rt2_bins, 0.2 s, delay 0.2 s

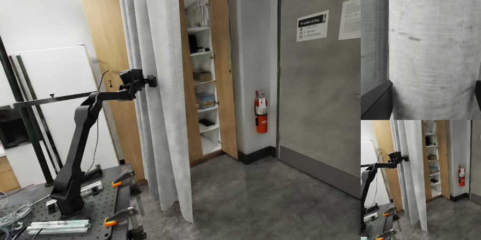R 377 554 403, 56 78 27, 83 -54 -15, 55. Camera 337 -619 470, 16 94 -31, 96 -21 -16

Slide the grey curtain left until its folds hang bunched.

0 128 129 128 128 128 128 109
